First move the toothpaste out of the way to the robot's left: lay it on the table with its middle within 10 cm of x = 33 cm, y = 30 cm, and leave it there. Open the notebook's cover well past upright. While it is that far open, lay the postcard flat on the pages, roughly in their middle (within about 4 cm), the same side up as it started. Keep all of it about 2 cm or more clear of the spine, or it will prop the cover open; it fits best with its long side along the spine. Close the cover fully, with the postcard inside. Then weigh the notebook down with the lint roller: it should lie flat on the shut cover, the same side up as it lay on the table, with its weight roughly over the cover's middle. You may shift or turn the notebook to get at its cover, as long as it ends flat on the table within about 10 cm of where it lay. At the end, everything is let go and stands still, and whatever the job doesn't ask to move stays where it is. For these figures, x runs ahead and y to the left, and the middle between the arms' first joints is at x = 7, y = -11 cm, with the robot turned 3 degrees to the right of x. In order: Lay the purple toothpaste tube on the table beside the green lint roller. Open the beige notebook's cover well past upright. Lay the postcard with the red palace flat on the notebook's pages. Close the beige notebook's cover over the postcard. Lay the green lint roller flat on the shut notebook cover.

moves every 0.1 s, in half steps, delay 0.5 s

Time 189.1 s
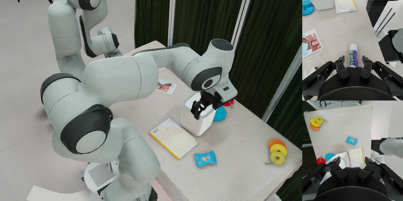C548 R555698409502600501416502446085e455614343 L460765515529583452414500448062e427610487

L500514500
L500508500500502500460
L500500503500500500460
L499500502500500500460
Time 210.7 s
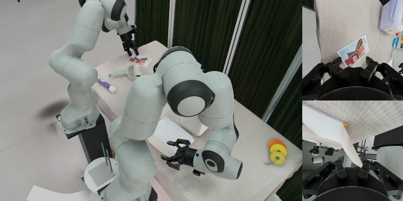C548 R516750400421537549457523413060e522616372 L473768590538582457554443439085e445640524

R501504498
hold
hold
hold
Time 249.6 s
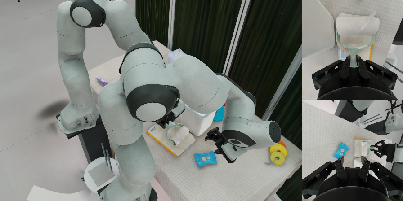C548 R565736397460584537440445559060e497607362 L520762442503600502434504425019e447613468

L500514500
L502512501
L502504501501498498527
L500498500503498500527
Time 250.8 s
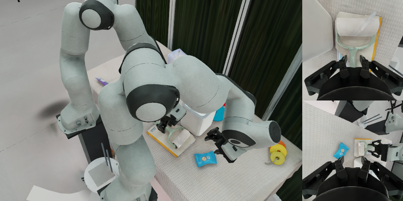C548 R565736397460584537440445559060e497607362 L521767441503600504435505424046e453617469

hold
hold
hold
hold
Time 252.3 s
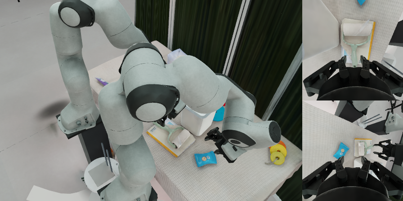C548 R565736397460584537440445559060e497607362 L520752442505600505435507424053e436610463

L494488501
L501512496
L503504497
hold
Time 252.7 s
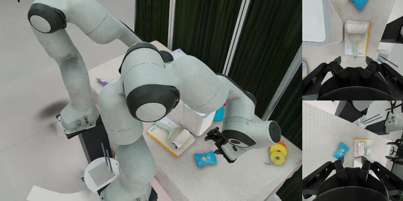C548 R565736397460584537440445559060e497607362 L516734447504600505435506424085e417607454

hold
hold
hold
hold
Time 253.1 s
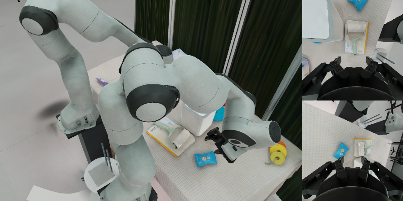C548 R565736397460584537440445559060e497607362 L514731447503600504435505424085e411607452

hold
hold
hold
hold
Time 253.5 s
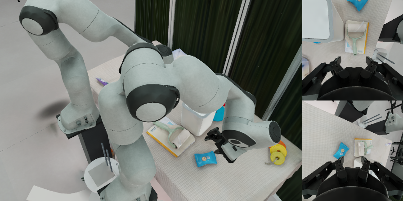C548 R565736397460584537440445559060e497607362 L514731447503600504435505424085e411607452

hold
hold
hold
hold
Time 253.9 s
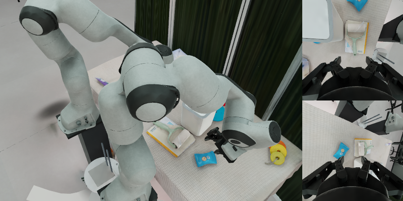C548 R565736397460584537440445559060e497607362 L514731447503600504435505424085e411607452

hold
hold
hold
hold
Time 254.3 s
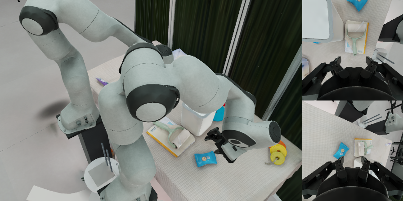C548 R565736397460584537440445559060e497607362 L514731447503600504435505424085e411607452

done
